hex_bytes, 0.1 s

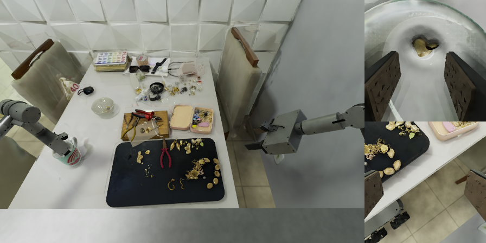R 266 550 355, -47 82 33, 57 0 82, 78. L -512 674 366, 2 100 4, 85 0 -52, 40. Base. Head 0 52. Camera 720, 0 78 62, 100 1 0

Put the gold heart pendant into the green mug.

8008008008008008000008097FE7598008008007FC800800800800800
